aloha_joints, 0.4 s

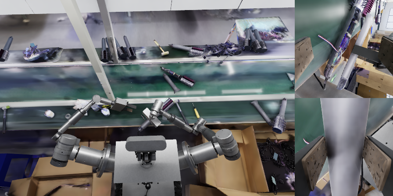R joints 139 -107 -117 -99 23 117 112, 302 -34 79, 21 6 -98, -72 -66 -20, 41. L joints 64 80 -65 -94 -92 61 -27, 391 105 110, -11 -88 -46, -5 -46 89, 73. Camera -130 -6 1287, 46 -1 -89, -3 -100 -1
[1.113, 1.398, -1.137, -1.639, -1.614, 1.065, -0.466, 0.94, 2.424, -1.861, -2.049, -1.723, 0.404, 2.042, 1.961, 0.52]

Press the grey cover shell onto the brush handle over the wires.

[1.113, 1.398, -1.137, -1.639, -1.614, 1.065, -0.466, 0.94, 2.409, -1.846, -2.048, -1.721, 0.409, 2.017, 1.953, 0.44]
